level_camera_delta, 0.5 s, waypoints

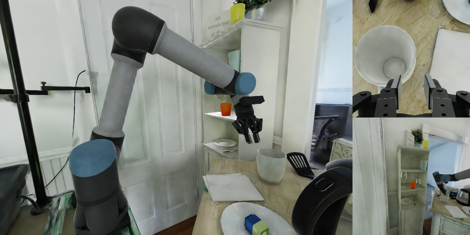R 306 207 559, 9 87 -49, -99 1 -16, 26. Camera 434, -1 18 98, 100 4 0

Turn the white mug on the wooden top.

R505549453500515501499
